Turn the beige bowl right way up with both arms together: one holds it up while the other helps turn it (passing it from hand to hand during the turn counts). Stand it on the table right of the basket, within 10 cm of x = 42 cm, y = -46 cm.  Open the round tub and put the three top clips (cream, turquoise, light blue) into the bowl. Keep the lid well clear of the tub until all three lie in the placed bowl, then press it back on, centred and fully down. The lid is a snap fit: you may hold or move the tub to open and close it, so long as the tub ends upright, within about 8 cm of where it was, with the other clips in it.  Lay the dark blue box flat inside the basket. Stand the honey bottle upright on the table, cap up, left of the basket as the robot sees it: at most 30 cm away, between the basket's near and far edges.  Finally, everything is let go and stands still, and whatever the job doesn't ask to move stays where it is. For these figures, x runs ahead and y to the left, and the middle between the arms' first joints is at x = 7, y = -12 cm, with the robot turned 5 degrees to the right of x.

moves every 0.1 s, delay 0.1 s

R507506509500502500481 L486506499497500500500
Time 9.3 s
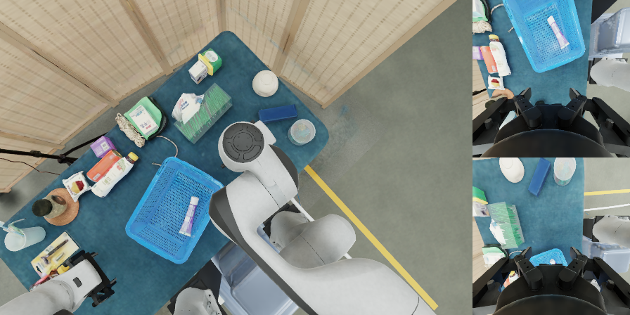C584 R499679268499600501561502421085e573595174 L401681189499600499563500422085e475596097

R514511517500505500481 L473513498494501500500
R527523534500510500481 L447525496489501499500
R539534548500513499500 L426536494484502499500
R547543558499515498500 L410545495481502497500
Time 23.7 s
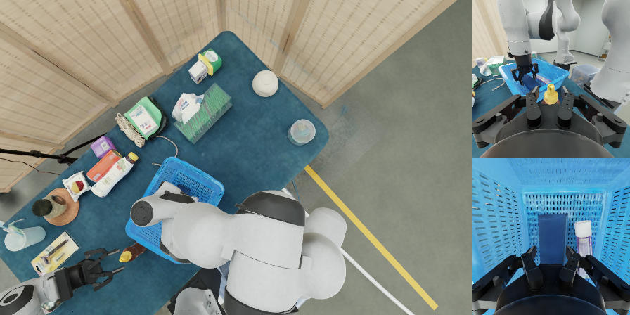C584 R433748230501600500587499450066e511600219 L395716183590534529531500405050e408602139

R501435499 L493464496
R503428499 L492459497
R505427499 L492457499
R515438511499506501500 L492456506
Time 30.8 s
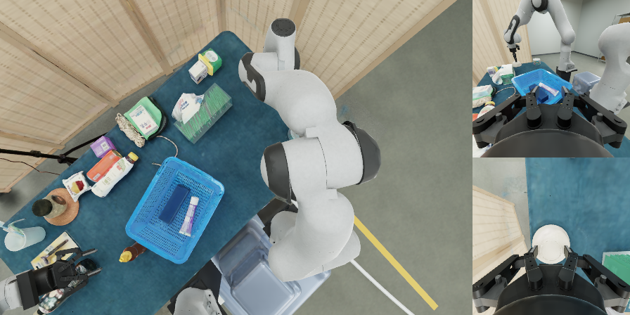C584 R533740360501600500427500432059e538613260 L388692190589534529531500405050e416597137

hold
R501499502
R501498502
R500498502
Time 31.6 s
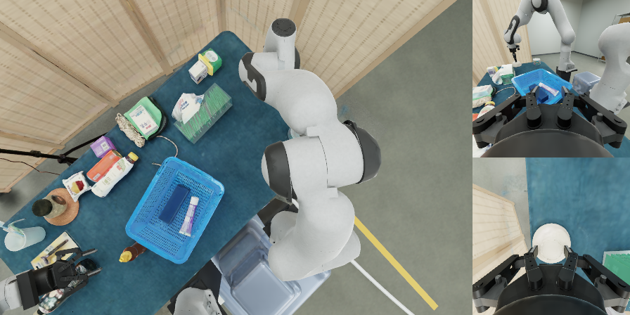C584 R533740361500600500427500432059e538614261 L388692190589534529531500405050e416597137

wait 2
L502497510
L504494520
R501500499499500500494 L508488541
R500500499499500500494 L511483556
R501500499499500500491 L513479569
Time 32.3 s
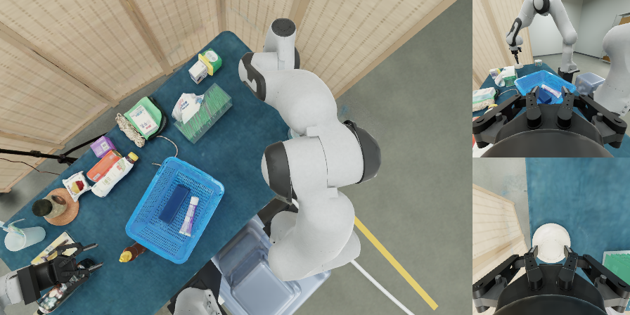C584 R533740360500600500427500432053e538614261 L390690199589532531532502405050e416597139

R501500499 L514476574497501501500
R501500500500500500487 L516474574497501502500
R501501499500500500490 L518474571497501501500
R501502499500500500490 L523474565
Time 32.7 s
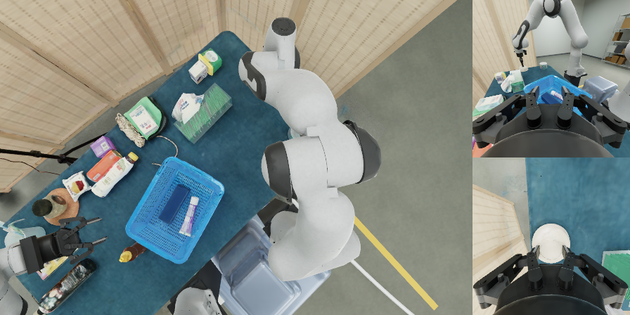C584 R533739360500600499427500432050e538614261 L395684219589533530532502405050e418597143

R501502499500500500491 L528475560
R501489499 L535476555505503507500
R501477499 L540476551513506514500
R500463496499500502490 L548474546519508519500
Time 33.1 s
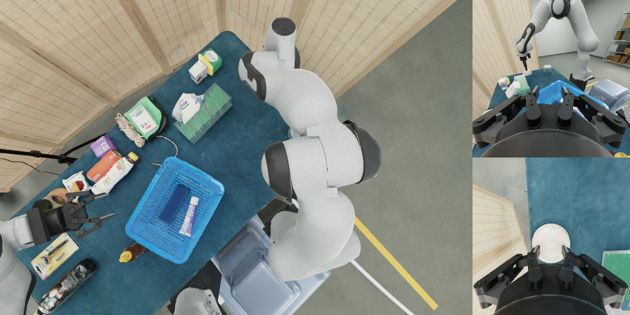C584 R533739360500600499427499432049e538613260 L406677239589536530529508405050e424596146

R499451492497500503490 L555472541523509522500
R496442483489500512490 L562473534525509523500
R494438475482500521490 L568474528525509523500
R492439468476500527490 L571476524525509523500
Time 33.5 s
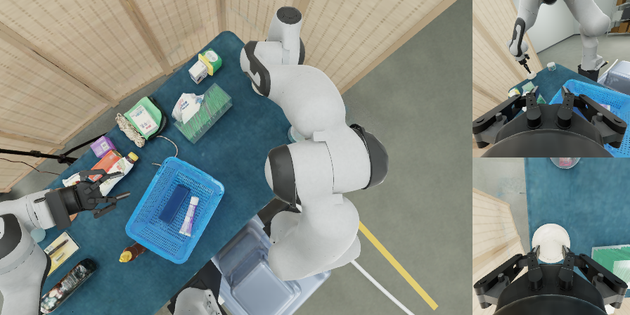C584 R531729358493599491427489432049e540611258 L420670252583545532517533407050e434592145

R492442466474501530490 L572476523525509523500
R488451462472501531490 L571477523526509523500
R483458460472500531490 L570476523526509523500
R479467458471500531490 L570476523526509522500
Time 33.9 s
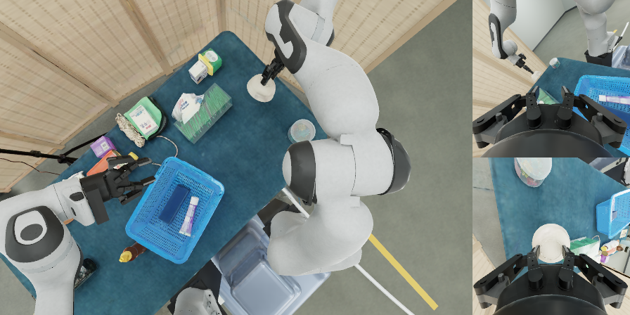C584 R528712345462585464437448442049e549610258 L442663261575555537498559419050e449589139

R476474458470499531490 L570476523526509522500
R474479456470499531490 L569476524526510522500
R474481455469499531490 L569476524526510522500
R474481453469499530490 L562481524524509520500
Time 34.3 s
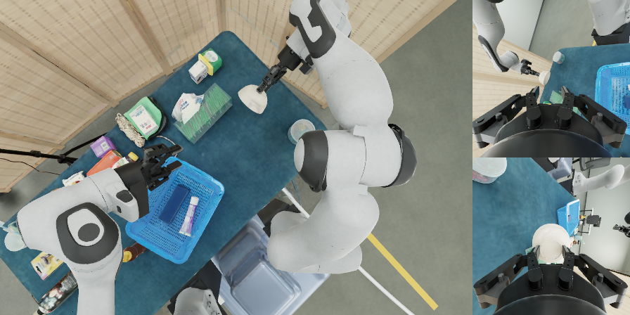C584 R520702331437552442463415464049e555615263 L463656270565560547475575439050e460588133

R475480451469499530490 L555486523522509518500
R475479449469500530490 L546497522515506511500
R474478446468500530490 L540504522509504506500
R475478445469499530490 L534512524504503501500
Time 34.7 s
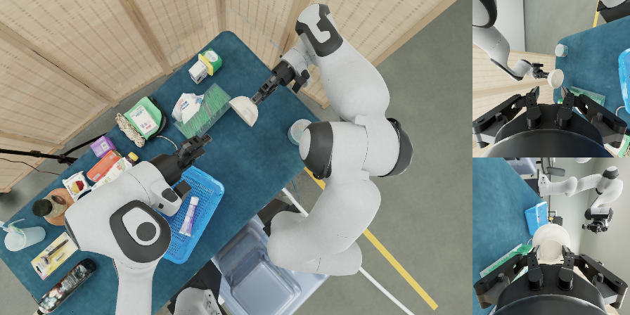C584 R511695315427502432500400497049e560622269 L480654277557561555457579457050e464588131

R476478445469499529490 L531518528503503499500
R481481454475499523490 L528518530502503498500
R485485463480499517490 L527515531502503497500
R492489476487499509490 L521507525502503497500
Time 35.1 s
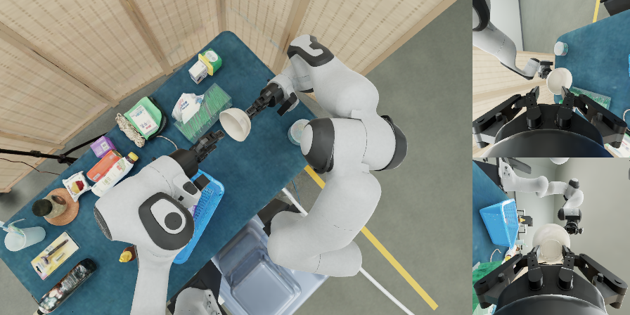C584 R504690302432463436529407523049e561627271 L487661282556562555455579457050e462588136

R497491486492499503490 L516500519502503497500
R501492492496499500490 L511495514502503498500
R502493495497499498490 L509492510502502498500
R501493494497498498490 L508492508502502499500
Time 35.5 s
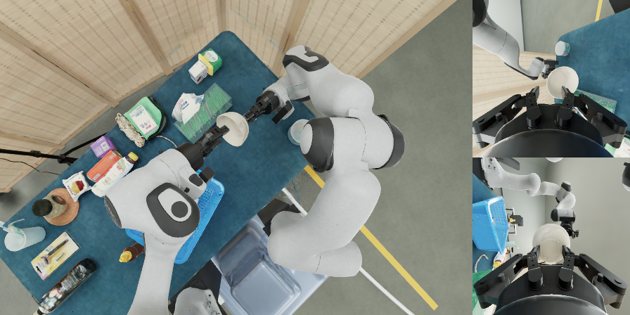C584 R504689300433458439533409527049e562628272 L489663285557561555456579457050e459589141

R500494494498498498490 L508493508502502499500
R499494493498498498490 L507495507
R499495494498498497490 L505498505
R500496495498498497490 L502500504
